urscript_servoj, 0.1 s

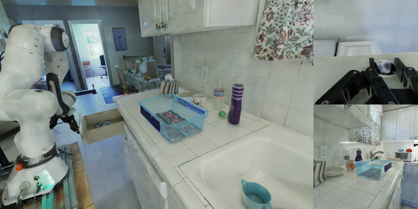R joints 55 32 14 -134 -82 159 152, 151 463 -135, 28 8 -96, 9 99 11, 36. Camera 156 -695 438, 47 79 -38, 84 -53 -7
servoj([0.9658, 0.5630, 0.2411, -2.3302, -1.4225, 2.7754, 2.6476])
rq_move(152)

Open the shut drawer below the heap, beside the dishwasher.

servoj([0.9663, 0.5572, 0.2406, -2.3378, -1.4249, 2.7778, 2.6519])
rq_move(51)
